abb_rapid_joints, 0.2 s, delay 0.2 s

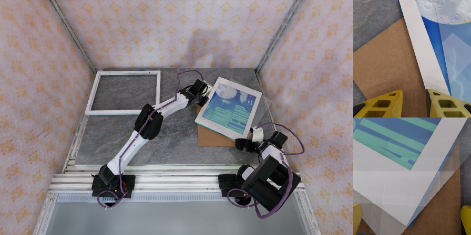R joints -44 63 16 -20 -30 -36, 203 -379 20, 59 13 -79, 3 -99 -14, 93. L joints -41 154 134 -25 0 0, 486 -167 35, 50 -48 -72, -69 -72 0, 23. Camera -112 3 852, 49 0 -87, 0 -100 0
T_ROB_R: MoveAbsJ [-43.6,63.2,16.4,-19.7,-30.4,-35.7], vmax, fine, tool0;
T_ROB_R: g_MoveTo 92.7;
T_ROB_L: MoveAbsJ [-40.6,154.4,134.4,-25.5,0.0,-0.4], vmax, fine, tool0;
T_ROB_L: g_MoveTo 22.5;

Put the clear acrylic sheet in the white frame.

T_ROB_R: MoveAbsJ [-18.4,46.6,8.5,-18.6,-11.9,1.8], vmax, fine, tool0;
T_ROB_R: g_MoveTo 93.0;
T_ROB_L: g_MoveTo 23.6;
